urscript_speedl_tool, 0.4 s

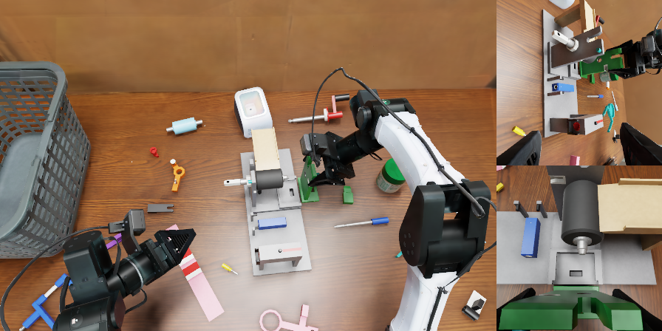R 142 729 383, -65 76 -5, -9 -1 100, 62. L -137 663 196, 63 45 63, 54 -84 5, 60. Camera 866, -1 88 48, 100 1 0

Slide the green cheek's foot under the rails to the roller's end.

speedl(in_tool([0.000, 0.001, 0.006, -0.01, 0.00, 0.00]), a=5) # right
rq_move(121) # right
speedl(in_tool([0.000, 0.000, 0.000, 0.00, 0.00, 0.00]), a=5) # left
rq_move(101) # left
